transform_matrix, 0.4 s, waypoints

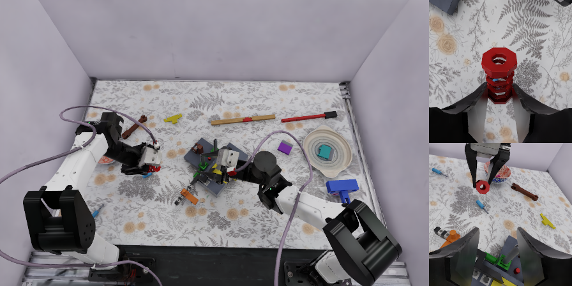R 290 56 197, 20 98 -2, 94 -19 27, 47. L 303 247 113, -2 -58 -81, -100 7 -2, 30. Camera -5 10 909, 46 2 -89, 2 -100 0
right matrix: -0.260 0.944 0.204 0.290 0.072 -0.192 0.979 0.056 0.963 0.269 -0.019 0.197; gripper: 0.047
left matrix: -0.073 -0.997 -0.023 0.303 -0.809 0.073 -0.583 0.247 0.583 -0.024 -0.812 0.113; gripper: 0.030

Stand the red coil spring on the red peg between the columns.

right matrix: -0.260 0.944 0.205 0.291 0.073 -0.192 0.979 0.055 0.963 0.269 -0.018 0.197
left matrix: -0.228 -0.974 -0.012 0.311 -0.626 0.156 -0.764 0.177 0.746 -0.167 -0.645 0.142; gripper: 0.000
